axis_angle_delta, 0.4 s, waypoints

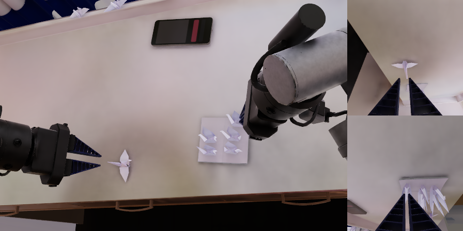R 379 -147 44, 10 38 -92, -98 18 -3, 8. L 312 170 73, 1 -43 -90, 100 -7 4, 19. Camera 139 -222 726, 35 29 -89, -1 -95 -31

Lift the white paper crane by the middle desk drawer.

right position: -0.1 0.1 0.1; rotation: 0.19 -0.25 -0.95 0.1; gripper: 1.0
left position: 0.0 -0.3 -0.9; rotation: 0.23 0.37 0.90 1.1; gripper: 1.8
